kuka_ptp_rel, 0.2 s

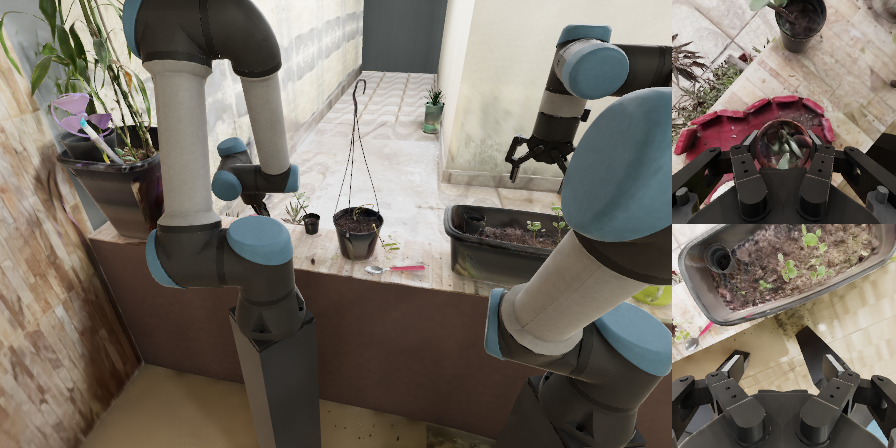R joints -204 -117 116 -88 -91 18, 300 -196 355, -2 -1 -100, -34 -94 1, 85. L joints -218 -67 137 -167 -103 61, 386 518 65, 19 -18 -97, -70 -72 0, 50. Camera -499 12 712, 80 25 -55, 29 -96 0

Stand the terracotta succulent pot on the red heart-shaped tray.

L: PTP_REL {A1 0.00, A2 0.39, A3 0.01, A4 -0.40, A5 0.00, A6 0.00}
L: GRIP(9.8)
